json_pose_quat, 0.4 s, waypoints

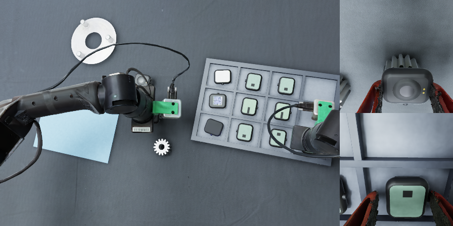R 343 -371 23, 0 0 -100, -19 -98 0, 45. L 423 9 41, -1 0 -100, -100 3 1, 43. Camera 298 -215 852, 15 21 -97, 0 -98 -21
{"right": {"position": [0.343, -0.371, 0.023], "rotation": [0.002, -0.996, 0.094, 0.002], "gripper": 0.045}, "left": {"position": [0.423, 0.009, 0.041], "rotation": [0.002, 0.697, -0.717, -0.005], "gripper": 0.043}}

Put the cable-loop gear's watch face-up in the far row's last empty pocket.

{"right": {"position": [0.365, -0.304, 0.084], "rotation": [0.181, -0.981, 0.057, 0.039], "gripper": 0.054}, "left": {"position": [0.430, 0.006, 0.094], "rotation": [0.160, 0.660, -0.730, 0.080], "gripper": 0.029}}
